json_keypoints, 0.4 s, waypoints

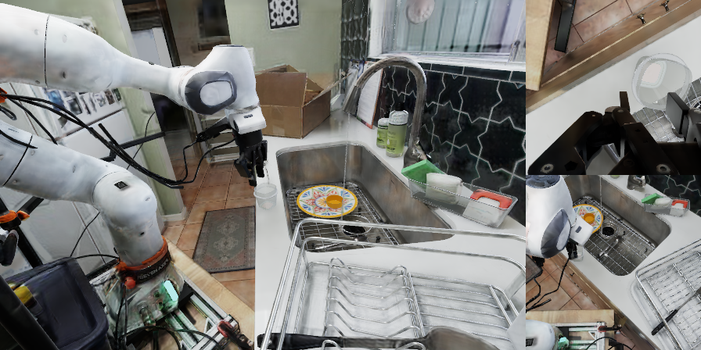R 312 -145 365, 9 3 -100, 96 25 9, 41. Camera -124 -642 697, 61 66 -44, 69 -72 -12
{"arm": {"points": [301.6, -148.1, 484.3, 282.6, -152.2, 362.0, 341.5, -136.9, 367.7]}}

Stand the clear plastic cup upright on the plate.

{"arm": {"points": [308.2, -145.3, 405.8, 291.3, -149.7, 283.2, 350.5, -134.9, 289.9]}}
